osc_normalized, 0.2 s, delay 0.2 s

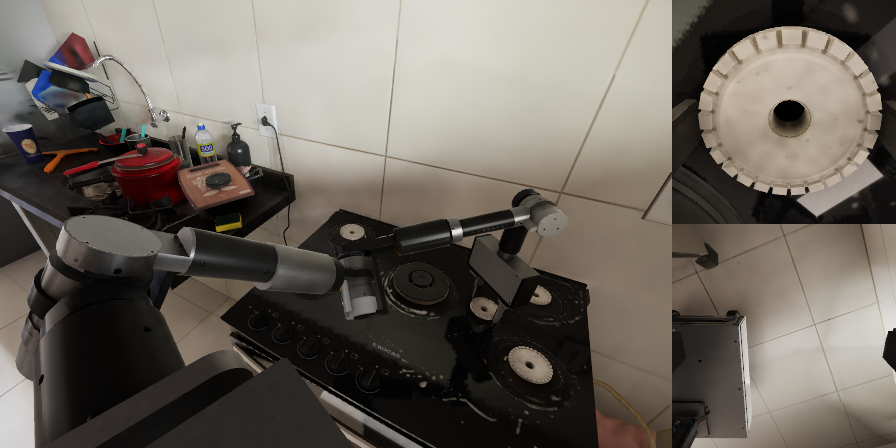R 463 -415 104, 4 1 -100, 1 -100 -1, 82. L 732 243 23, -1 0 -100, -37 -93 0, 68. Base. Head 51 34. Camera 112 57 623, 52 64 -56, 78 -63 1

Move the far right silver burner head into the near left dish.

[0.000, 0.000, 0.000, 0.000, 0.000, 0.000, -1.00, -0.087, 0.127, 0.160, -0.002, -0.012, -0.003, -0.34, 0.000, 0.000, -0.002, 0.000, 0.000]
